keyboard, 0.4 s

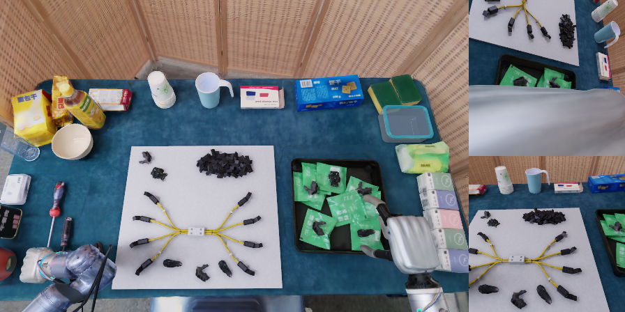R 293 638 89, -58 71 40, -1 -50 87, 100, tips -29 63 140, -36 153 138, -48 81 99, -53 75 77, -67 75 62. L -479 831 35, 9 95 31, -100 10 0, 2, tips -3 94 110, 15 103 140, 21 86 90, 34 80 75, 51 84 68. Camera 840, 0 93 37, 100 0 0

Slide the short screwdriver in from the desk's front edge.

L> a1 r3 z14 thumb 0 0 1 index 0 4 2
